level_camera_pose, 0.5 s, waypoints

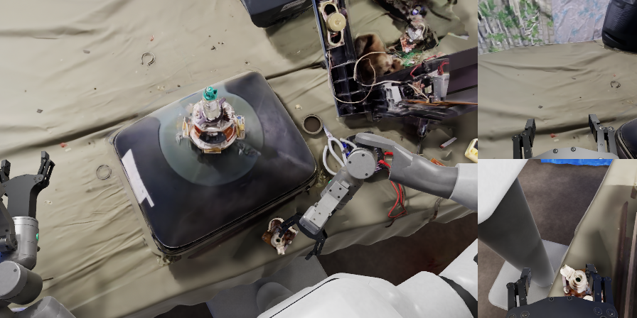R 135 896 29, -50 58 -65, -76 7 65, 72. L -441 735 192, -23 28 93, 97 1 24, 72. Camera 1007, 0 97 26, 100 0 0
R534724257450558435424507565072 L390684298477528593597501524072

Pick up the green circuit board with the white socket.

R525729251471572437405489531072
